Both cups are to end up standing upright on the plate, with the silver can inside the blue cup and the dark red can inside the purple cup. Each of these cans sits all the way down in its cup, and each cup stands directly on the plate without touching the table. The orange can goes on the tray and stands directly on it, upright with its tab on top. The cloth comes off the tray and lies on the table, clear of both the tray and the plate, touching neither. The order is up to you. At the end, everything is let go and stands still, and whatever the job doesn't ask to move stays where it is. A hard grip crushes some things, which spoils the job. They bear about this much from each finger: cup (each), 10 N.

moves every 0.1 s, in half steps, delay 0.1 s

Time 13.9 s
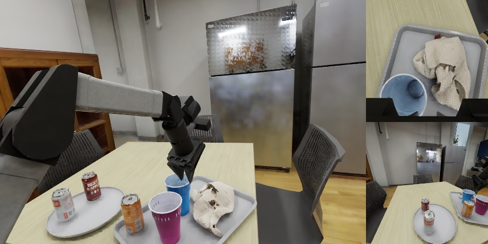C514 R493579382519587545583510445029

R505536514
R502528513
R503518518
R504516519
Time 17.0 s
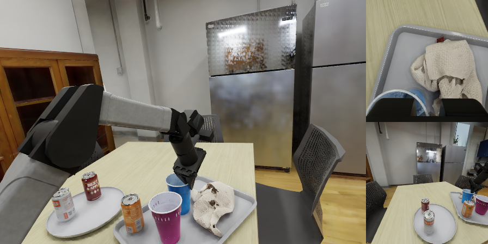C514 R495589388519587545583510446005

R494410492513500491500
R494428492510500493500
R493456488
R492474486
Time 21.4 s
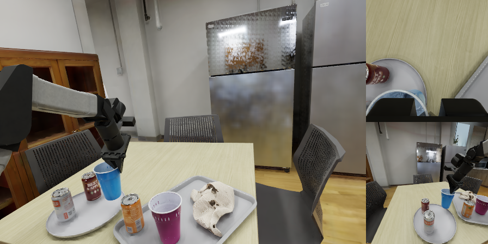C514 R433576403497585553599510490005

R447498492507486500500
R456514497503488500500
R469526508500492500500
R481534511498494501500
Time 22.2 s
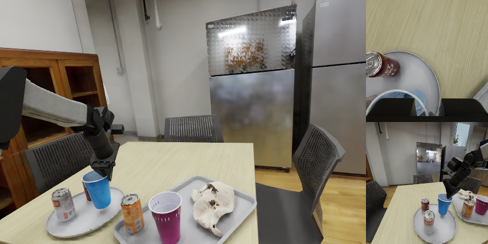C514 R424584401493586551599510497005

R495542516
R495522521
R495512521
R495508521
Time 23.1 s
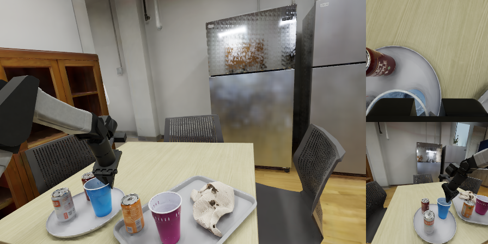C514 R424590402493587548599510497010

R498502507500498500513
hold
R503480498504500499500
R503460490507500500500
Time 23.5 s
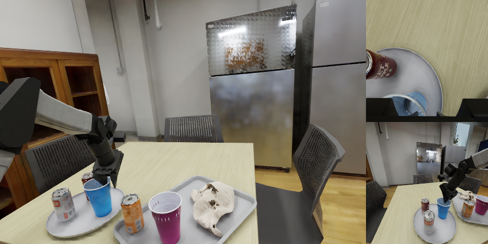C514 R423590403492587548599510498029

R505426479514500499500
R505392469520500500500
R505364466526500498500
R505354469529500499500
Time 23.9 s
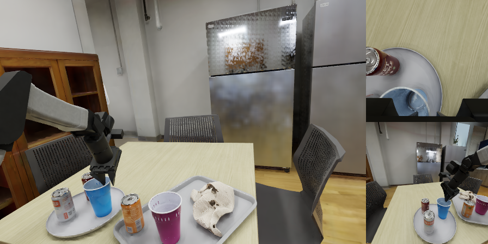C514 R423584401493585552600509499029

R506382468523500501540
R508416464516502501540
R508460467504502502531
R510484470498502501509
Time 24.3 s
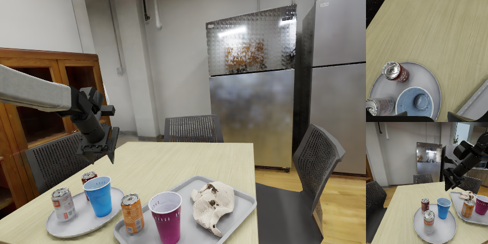C514 R423565401493576564600509501068

R510494473
R511492475
R511492475
R511492475
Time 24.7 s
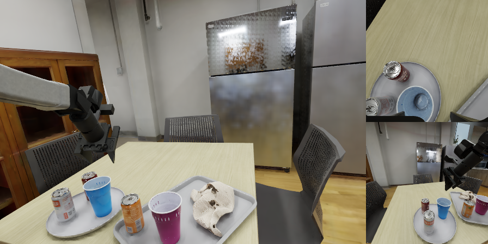C514 R423564400493577564600509501072

R509490481
R505488489
R501490494
R499498496
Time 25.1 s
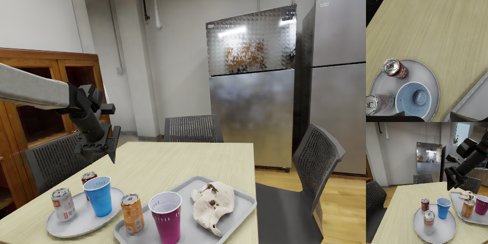C514 R424563397493577563600509500072

R500504497
R500504497
hold
hold
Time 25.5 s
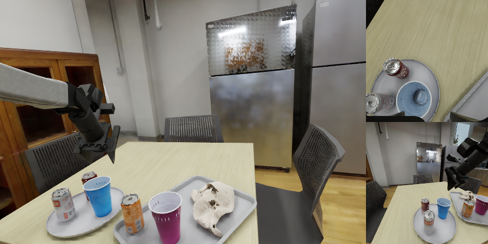C514 R424563397493577563600509500072

hold
R476508500497496500500
R414528498489484495500
R340550488480468490500
R282568473474456484500
R284578465473456480500
R351566472481472481500
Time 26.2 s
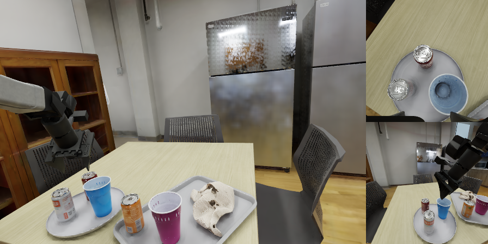C514 R398568391484583553598506520072

R430538496492490486500
R489514515500506490500
R506508522502510493500
R504510522501508494500
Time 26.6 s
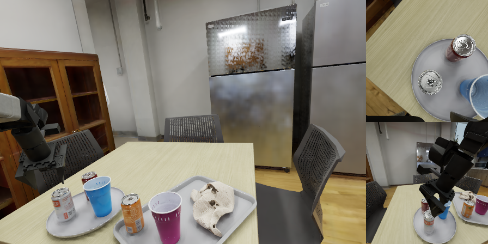C514 R384574386483587545595503532072

R500510520500506497500
R500510520500506497500
R499512513
R499508508
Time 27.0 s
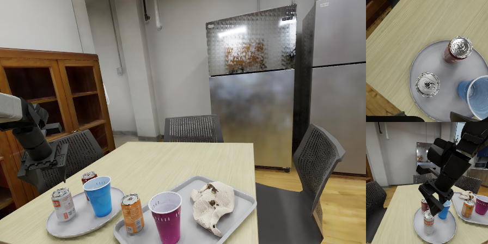C514 R384574388485588546595501530072

R498502507
R496498505
R496498501
hold
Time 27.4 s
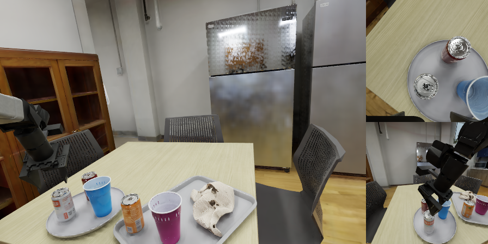C514 R385575389486588546596500528072

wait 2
R494522512
R490544524
R488568534
R488578534
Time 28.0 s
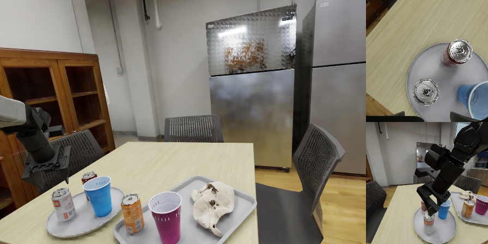C514 R384579392486587547596500528072

R488572534
R486560535
R489532525
R493512515
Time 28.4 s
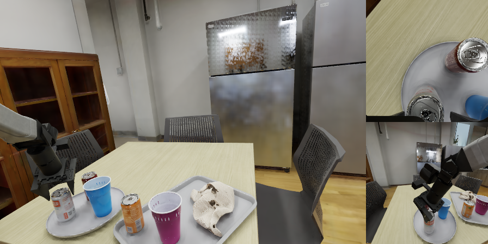C514 R382592397486588545596501528072

R495496506
R493492508
R495494506
R495494506
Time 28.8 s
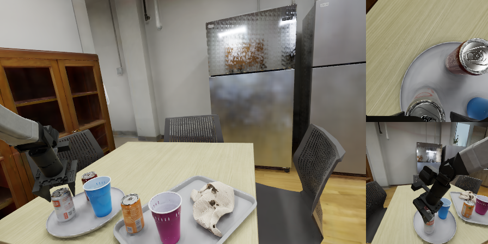C514 R382593397486588545596501528072

R495496504503498500460
R496498501501498502460
R499500498500498500460
R499500498500500500460
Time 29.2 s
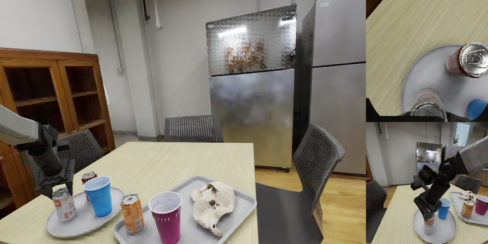C514 R382592398486588546596501528055

R499500498500500500460
R499500498500500500460
R501470494506500501490
R502442493512500503490
R503394488522500506490
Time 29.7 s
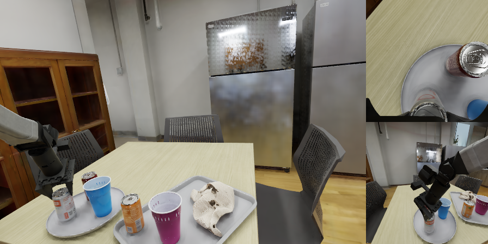C514 R382592398486588546596501528055

R505348484530500508490
R501356494530500508490
R502340496534500510490
R504344485531500509490
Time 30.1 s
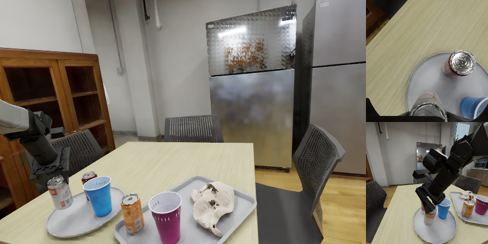C514 R382578397483582555596500528055

R506360481528500507490
R506368478526500508490
R506408481518500504490
R505442484510500503490
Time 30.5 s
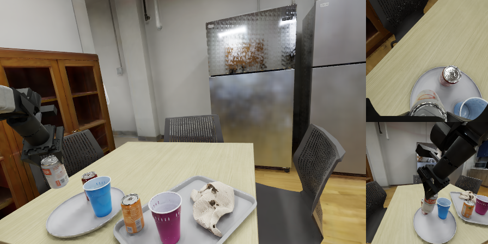C514 R382559397481573565596500528055

R504466485
R503472488
R503468490507500502490
R503468490507500502490
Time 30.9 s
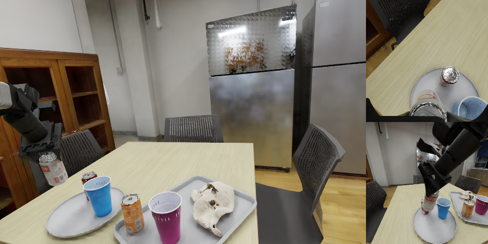C514 R382558396481573566596500528055

R503470490507500502490
R501476492
R501488494
R500504497
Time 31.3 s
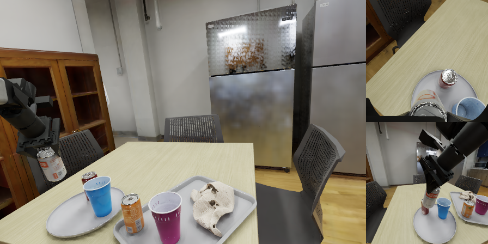C514 R382553395480570568596500528055

R502510499
R500510500
R500504503
R501504502
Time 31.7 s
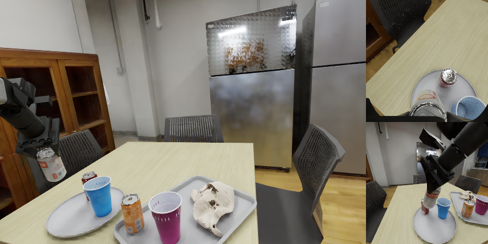C514 R383553395480570568596500528055

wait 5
R524502505499506498490
R546502506497510500490
R570504508497516500490
R593504509496522498490
R594504506494522499490
R591500503494520499490
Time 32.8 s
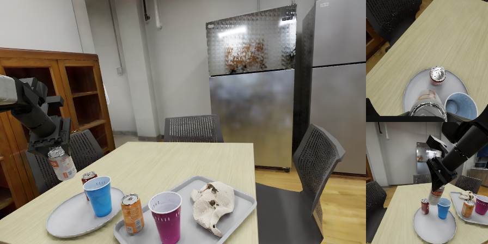C514 R392554396486571569598500520055

R588498502496520501490
R584496503497520500490
R578494505497518500490
R571494505497516500490
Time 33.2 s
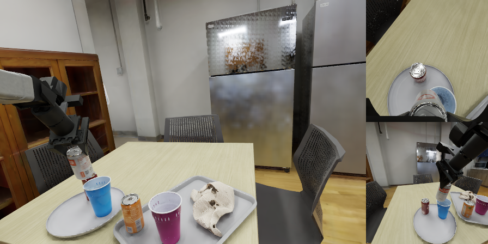C514 R406555397494573568600500509055

R546492506500510500490
R527488510502506499490
R511488509
R507488510
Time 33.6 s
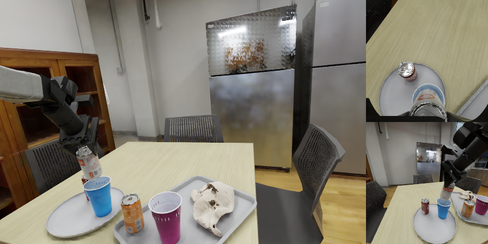C514 R413556397497574567600500504055

R506488508
R506488508
R505516514497500500490
R506544518490500500490
R505580516483500500490
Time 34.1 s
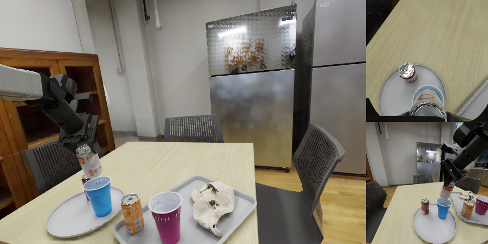C514 R413555397497574568600500504055

R505604516477502499490
R505580511483502500490
R505572514484502499490
R505568516487500499490
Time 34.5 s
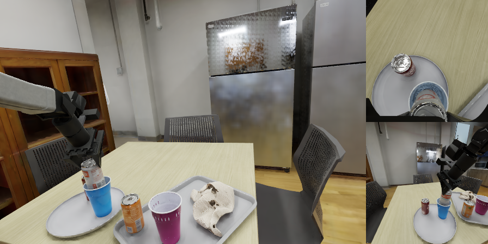C514 R413569399498581559600500504055

R504570519487500499490
R503578515484500499490
R505568514487500499490
R504554512490500500490
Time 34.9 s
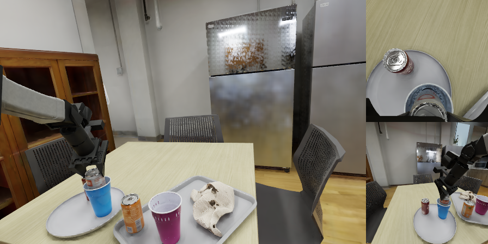C514 R413579401498585552600501504055

R504542509493500500490
R505536511493500500490
R505528506
R505522504
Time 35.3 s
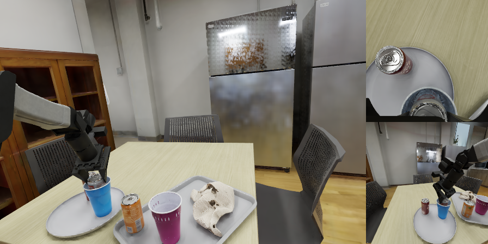C514 R413584402498587550600501504055

R506518498496502501514
R504514499497502500507
R506516498497500500507
R505518496
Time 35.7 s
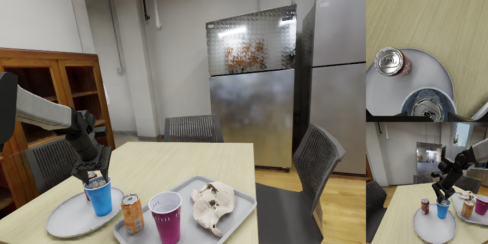C514 R413584403498587550600501504063

R505496489499500498500
R504472482504500499500
R502432472512500499500
R502392462520500500500
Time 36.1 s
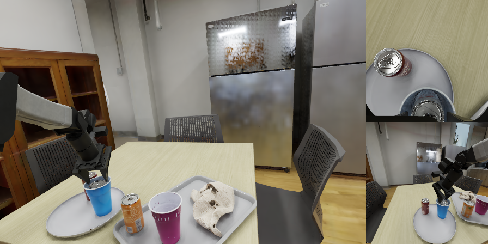C514 R413584402498587550600501503061

R501378464523500501500
R502388469522500499500
R502442472510500500468
R500490470497500500468
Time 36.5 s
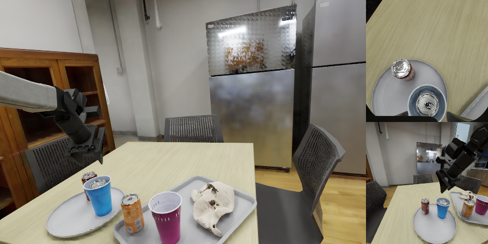C514 R413564401498578562600500503054

R502516472492500499482
R502518472492500499500
R501516474493500500500
R500514476493500500500
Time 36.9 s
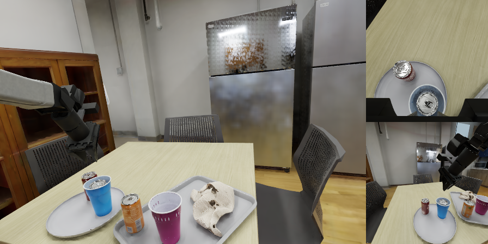C514 R413563400498578562600500503031

R500504483
R501494492
R501490494
R500492497
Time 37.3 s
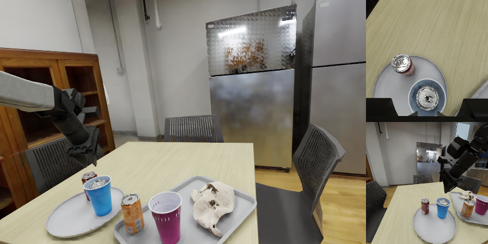C514 R414565398498580560600500503030

R502496499
hold
hold
hold
